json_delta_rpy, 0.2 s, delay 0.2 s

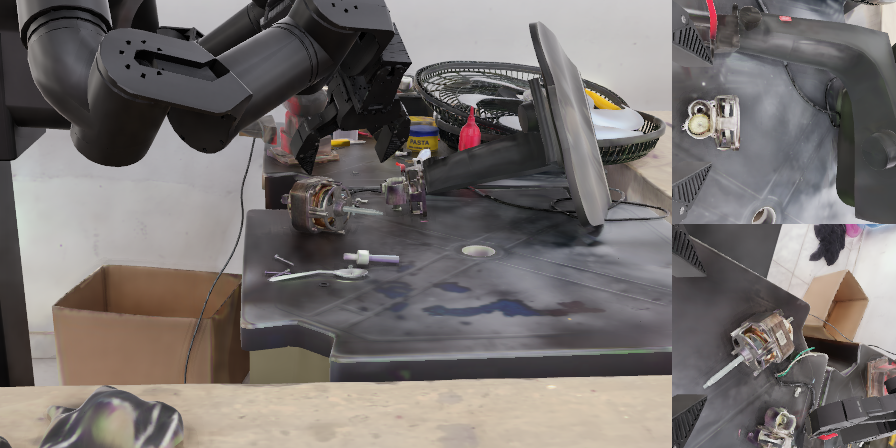R 331 -44 128, -14 65 -75, 95 29 7, 103. L 422 183 125, 59 -8 -81, -12 -99 1, 87. Camera 232 -1278 428, 7 95 -30, 100 -7 0

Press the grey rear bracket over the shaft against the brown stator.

{"right": {"position": {"x": -3.9, "y": 24.1, "z": -4.1}, "rotation": {"roll": -1.4, "pitch": 0.6, "yaw": 7.1}, "grip": 0.90}, "left": {"position": {"x": 3.7, "y": -2.4, "z": -4.4}, "rotation": {"roll": 0.3, "pitch": 1.2, "yaw": 0.1}, "grip": 0.74}}
